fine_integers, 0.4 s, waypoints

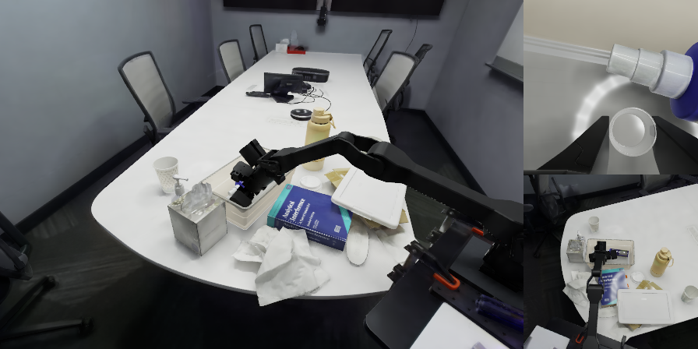R 636 176 39, 60 13 -79, 39 -91 15, 19. Camera 70 572 602, 63 -53 -57, -63 -77 3
63580,17587,3921,28832,6766,10122,1854

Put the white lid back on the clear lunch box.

63580,17587,3865,28824,6750,10143,3496
